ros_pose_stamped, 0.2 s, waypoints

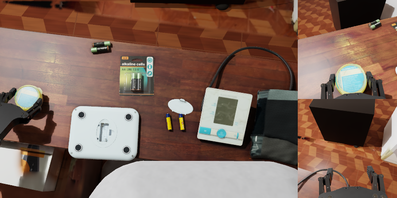R 466 -328 186, 78 20 -59, 24 -97 0, 72. L 322 366 45, 81 -30 -51, -34 -94 1, 67. Camera 116 43 878, 25 1 -97, 3 -100 0
right_pose: {position: {x: 0.4657, y: -0.3277, z: 0.1857}, orientation: {x: -0.885, y: -0.111, z: -0.450, w: 0.054}}
right_gripper: {position: 0.0724}
left_pose: {position: {x: 0.3219, y: 0.3657, z: 0.0453}, orientation: {x: 0.857, y: -0.149, z: 0.485, w: 0.088}}
left_gripper: {position: 0.0670}

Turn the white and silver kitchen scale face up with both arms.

left_pose: {position: {x: 0.3249, y: 0.3699, z: 0.0430}, orientation: {x: 0.853, y: -0.150, z: 0.492, w: 0.086}}
left_gripper: {position: 0.0510}
